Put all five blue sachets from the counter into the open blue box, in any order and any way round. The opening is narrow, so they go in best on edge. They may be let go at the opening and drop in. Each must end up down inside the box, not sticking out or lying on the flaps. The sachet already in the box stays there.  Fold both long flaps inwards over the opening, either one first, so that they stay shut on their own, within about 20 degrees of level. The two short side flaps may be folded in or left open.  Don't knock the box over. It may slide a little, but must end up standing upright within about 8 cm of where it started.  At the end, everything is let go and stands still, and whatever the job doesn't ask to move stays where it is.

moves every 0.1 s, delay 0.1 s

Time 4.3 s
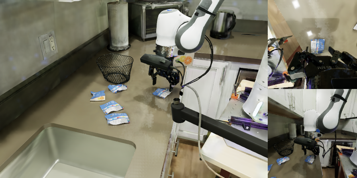C531 R534628463500600500423500563087e611478445

R500511505
R500511505
R500508505
R501507505
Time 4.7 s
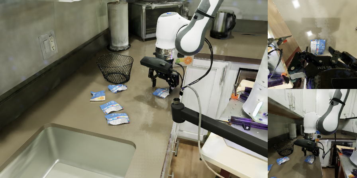C531 R534631464500600499422500563087e609479447

R501508505
R501509504
R501508504
R500508504
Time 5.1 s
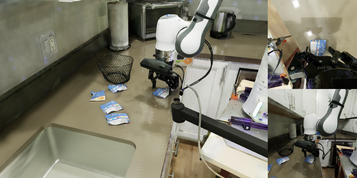C531 R534634464500600499422500563087e607480448

R500507504
R500507503
R500507503
R500507503
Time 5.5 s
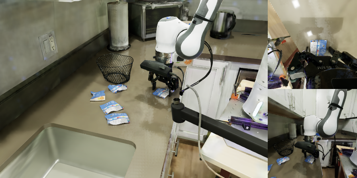C531 R534635464500600499422500563087e605480449

R500507503
R500507502
R501508502
R500500500
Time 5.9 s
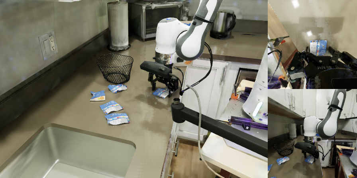C531 R533636464500600500422500563088e604481450

hold
hold
hold
hold
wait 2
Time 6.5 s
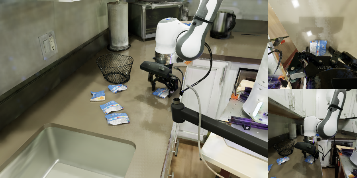C531 R533636464499600500422500563088e604481450

hold
hold
R502496501
R503492502
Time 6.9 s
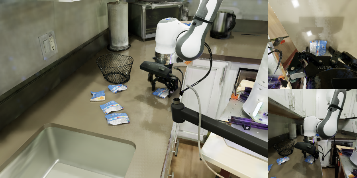C531 R533636464499600500422500563088e604481450

R503492502
R503492502
R504493502
R505493502
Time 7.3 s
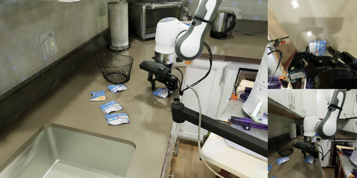C531 R533636464499600499423500564087e604481449

R505494502501499499460
R504495501501499499460
R504497500501499499460
R503499500500499499460
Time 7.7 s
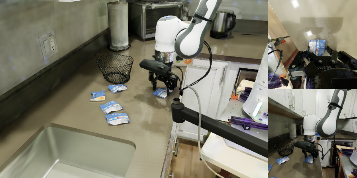C531 R533634465500600500423500564071e605480449

R503501499500499500460
R502502499500500500460
R502502499500500500460
R501502499500500500460
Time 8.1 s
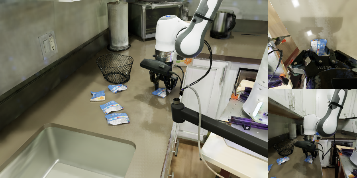C531 R534634465501600500422500563056e606480448

R500502499500500500460
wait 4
R500492500
R500482501
R503465509505498500490
R506448517510496499490
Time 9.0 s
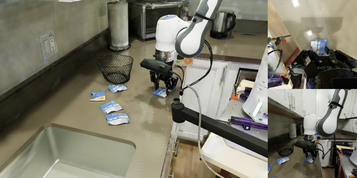C531 R534633465501600500422500563056e608479447

R513434534520492498490
R520426549528489497490
R526424561534488496490
R530424568536489495490
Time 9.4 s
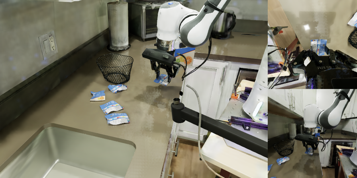C531 R536617474502598518416492554056e619475440

R532426571538489493490
R531428572539489492490
R530430571539490490490
R529430570539490489490
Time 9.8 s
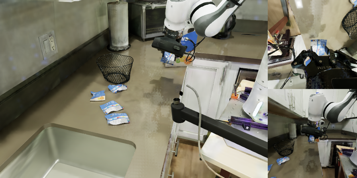C531 R544597494504585553408482536056e633473430

R528430570539491488490
R527430570539491487490
R527431570538493486490
R526432570538494486490
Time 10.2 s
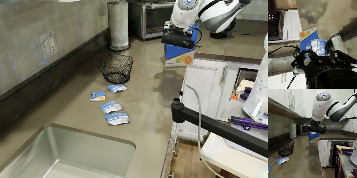C531 R554576518507554584402486516056e638474422

R523436569536495486490
R520440569534496486490
R513454560526497490490
R507467553519498493490
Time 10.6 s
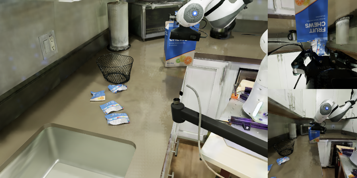C531 R562558538508521597400498508056e637474421

R499481544511499496490
R494487540507500499490
R492492533504500500490
R492494528503500501490
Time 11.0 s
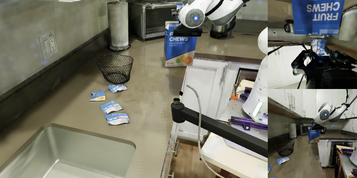C531 R564554547507512599400501507056e634474424

R492495520
R493495515
R493495512
R494494511
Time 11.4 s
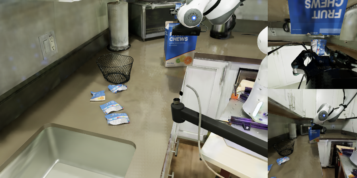C531 R563555550507512599400502507056e632473427

R495494510
R495494510
R496496509
R497498507
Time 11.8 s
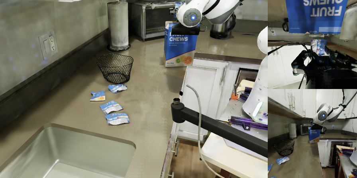C531 R562553551507511599400501507056e632473428

R498500504
hold
hold
R500499498
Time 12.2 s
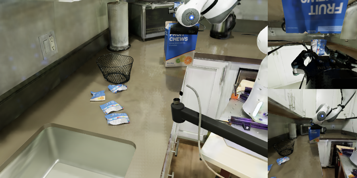C531 R562553553507511599400500508056e631473429

R500499498
R500499498
R500499498
R500499498
R501499498
R501499498
R501499498
R501499498
R502499499
R502499499
R502499499
R502500499
R502500499
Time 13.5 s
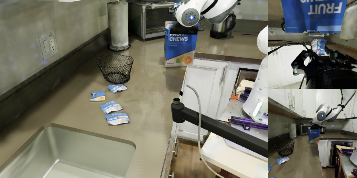C531 R562553553507510599400500507056e631473429

hold
hold
hold
hold
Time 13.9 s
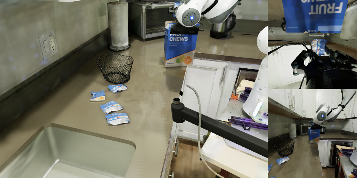C531 R562553552507510599400500507056e631473429

hold
R498505497
R496509494
R496519494500501500490
R496527495
R496531497
R496532499
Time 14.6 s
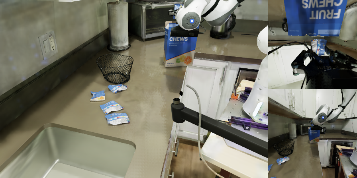C531 R562558550508510599400501508056e629473430

R495523501
R494514502
R493507502500500501532
R493503501500499501532
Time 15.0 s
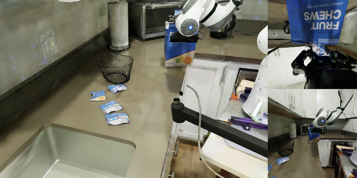C531 R563563550509511599400501509056e627473434

R493502501500499500532
R495501502500500500525
R497501502500500500517
R499502502500500500508
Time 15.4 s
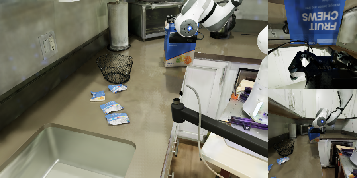C531 R561563550508510599400500508087e626473435

R500502501
hold
hold
hold
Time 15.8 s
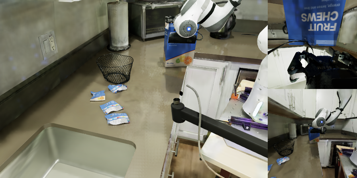C531 R561564550508510599400500508087e626473436

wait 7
R500498494
R500497488
R497497475498500500500
R496497464496501500500
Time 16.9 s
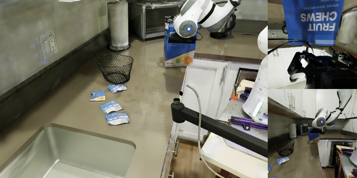C531 R560564550507510599400500507087e626473435

R485505449490501499500
R473512438485500497500
R461521434480498496500
R453528435477497495500
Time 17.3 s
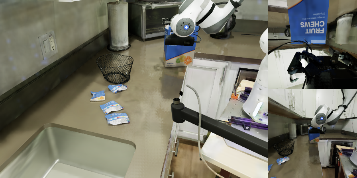C531 R552567534508521597400500508087e628473431

R448531439475497495500
R444535442474497496500
R441539444473497496500
R439543445472497496500
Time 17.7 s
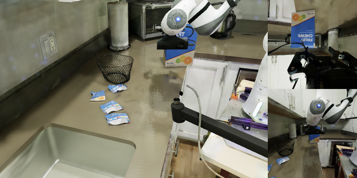C531 R538574515505542591400503504087e626474431

R438546445472496496500
R436547445471495496500
R435547444471495496500
R434545444471495497500
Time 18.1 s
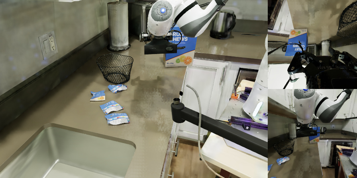C531 R524584501503560580400506500087e618475437

R432544443470494497500
R431543442470494498500
R431545444470494498500
R431548446471494499500
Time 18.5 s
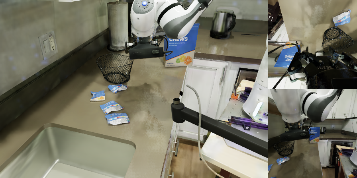C531 R507596486501578562400507493087e607479445

R432555451471494499500
R433561455472494499500
R430560458471495499500
R427557459469495499500
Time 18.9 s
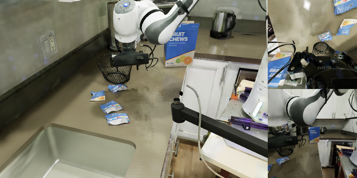C531 R490611472500591542401506487087e593489454

R426536462469495500500
R427516465470495500500
R435500470474496501500
R446490474478497500500
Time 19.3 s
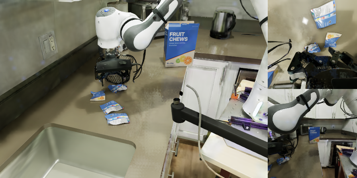C531 R473623463500598518402504481087e580503463

R462493481484497500500
R474497486488498500500
R484499489491499500500
R489498491493499500500
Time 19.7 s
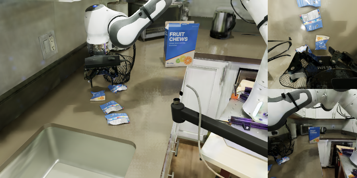C531 R463623459500600505402501479087e575511465

R492495493494499500500
R494492494495499500500
R494490494495499500500
R495490494495499500500
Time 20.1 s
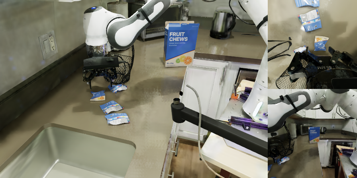C531 R462624458500600504402501479087e574513466

R496492495496500500500
R497495498
hold
hold
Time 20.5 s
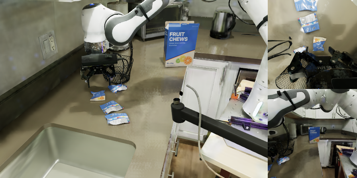C531 R461622457500600500402500478087e573513466

R501502501
R501501501
hold
hold
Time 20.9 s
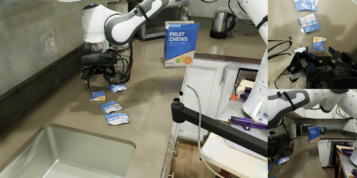C531 R461622457501600500402500478087e573514466

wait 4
R498503500
R495507499501502500500
R493517498501504500500
R492526498501507500500
R492530499501507500500
R491531500502506501500
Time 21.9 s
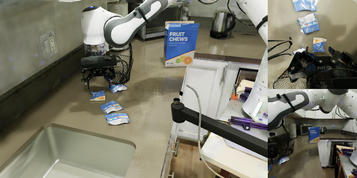C531 R461627456502600498402502481087e572516466

R490526500502505502500
R490521501502504503500
R491515502503503503500
R491511502503502503500
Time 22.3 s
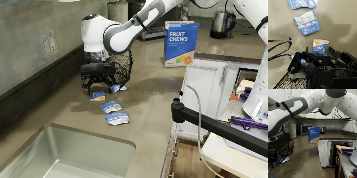C531 R461632456503600497402502483087e570519466

R492507503503502503500
R492505503503502503500
R492504503503502503500
R492504503503502502500
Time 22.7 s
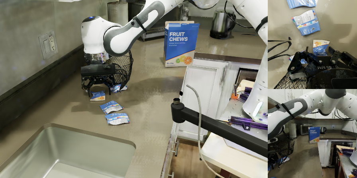C531 R461634456502600497401502483087e569520466

R492505503503502502500
R494504502503502502500
R495503501502501502500
R498502501
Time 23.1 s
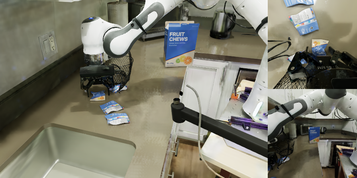C531 R459635456501600499401500485087e569521465

hold
hold
hold
hold
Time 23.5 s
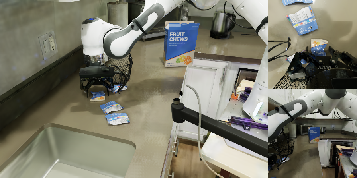C531 R459635456500600500401500485087e569521465

hold
R501499500500500500460
R501499500500500500460
R501499500500500500460
R501499500500500500460
